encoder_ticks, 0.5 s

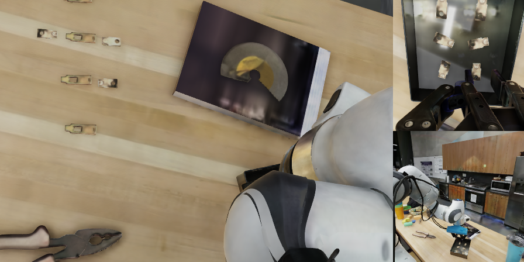R joints -9 -14 -2 -152 -2 140 -22, 409 -88 30, 2 -4 -100, -22 97 -4, 29. Camera 297 206 695, 27 -27 -92, -7 -96 26
1943,1886,2023,316,2020,3645,1794,29

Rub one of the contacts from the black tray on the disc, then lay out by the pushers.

1939,1903,2025,320,2008,3656,1806,30
